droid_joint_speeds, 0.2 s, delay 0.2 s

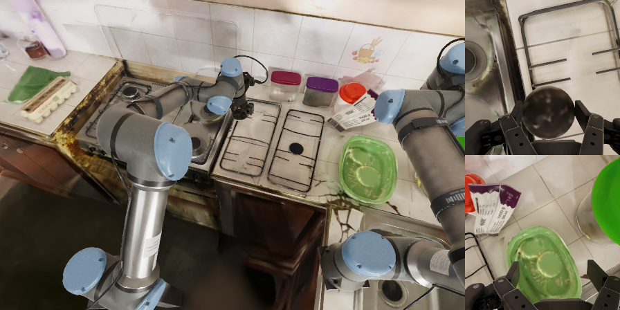R joints -96 -69 -116 -69 76 40, 379 -622 316, 23 -27 -94, -76 -65 0, 87. L joints -115 -132 -73 -51 89 5, 663 -80 90, 20 -13 -97, -52 -85 0, 70. Camera -139 -22 956, 55 -1 -83, -5 -100 -2

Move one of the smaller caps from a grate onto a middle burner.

[0.00, 0.00, 0.00, 0.00, 0.00, 0.00, 0.00, 0.45, -0.21, 0.21, 0.05, -0.01, 0.05, 0.34]
